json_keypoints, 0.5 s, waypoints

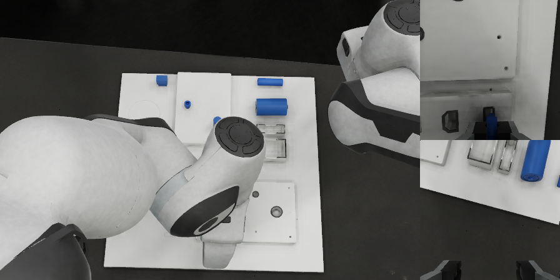R 600 -256 97, -1 0 -100, 96 28 0, 49. L 398 -4 39, -17 13 -98, -99 -4 16, 8. Camera 147 -15 1021, 38 2 -92, 5 -100 0
{"right": {"points": [600.5, -256.6, 217.5, 566.7, -265.9, 97.6, 632.8, -246.4, 97.3]}, "left": {"points": [417.9, -19.6, 156.7, 383.7, -5.0, 41.7, 411.8, -3.8, 37.0]}}

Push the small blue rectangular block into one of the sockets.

{"right": {"points": [599.8, -256.1, 217.2, 565.9, -265.8, 97.2, 633.5, -246.0, 97.2]}, "left": {"points": [426.5, -27.3, 147.4, 395.4, -11.6, 32.2, 415.1, -10.7, 28.7]}}
